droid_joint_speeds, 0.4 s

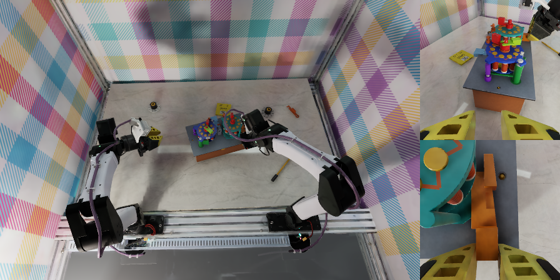R joints 31 84 58 -36 9 13, 317 -145 120, 49 11 -87, 26 -96 3, 16. L joints 12 67 44 -25 67 46, 288 209 212, 44 -84 -31, -88 -47 1, 20. Camera -162 21 959, 49 -1 -87, -2 -100 -1

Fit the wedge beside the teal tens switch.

[-0.01, 0.08, 0.07, 0.01, -0.01, -0.01, 1.00, 0.00, 0.00, 0.00, 0.00, 0.00, 0.00, 0.81]
